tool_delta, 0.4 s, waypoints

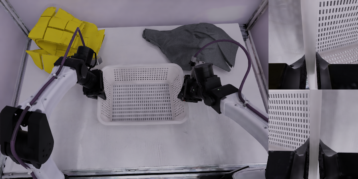R 183 775 312, -29 82 49, 95 31 3, 13. L -142 770 307, 30 94 12, 95 -31 3, 12. Camera 856, -1 92 40, 100 1 0

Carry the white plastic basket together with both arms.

R508503507502506502487 L504503506496506498488
